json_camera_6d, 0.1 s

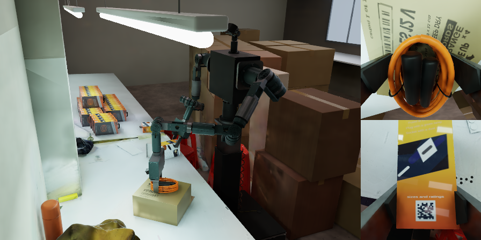R -36 153 2032, -40 91 9, -51 -30 81, 46. L -105 299 1475, 0 94 34, 12 -34 93, 76. Camera 921, 0 -94 -34
{"right": {"position": [-0.036, 0.153, 2.032], "rotation": [-0.765, -0.279, -0.581, -0.506, -0.299, 0.809], "gripper": 0.046}, "left": {"position": [-0.105, 0.299, 1.475], "rotation": [-0.993, -0.038, 0.114, 0.120, -0.341, 0.932], "gripper": 0.076}}

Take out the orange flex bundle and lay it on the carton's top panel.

{"right": {"position": [-0.036, 0.154, 2.032], "rotation": [-0.765, -0.279, -0.581, -0.506, -0.299, 0.809], "gripper": 0.070}, "left": {"position": [-0.105, 0.299, 1.475], "rotation": [-0.993, -0.040, 0.114, 0.121, -0.333, 0.935], "gripper": 0.080}}
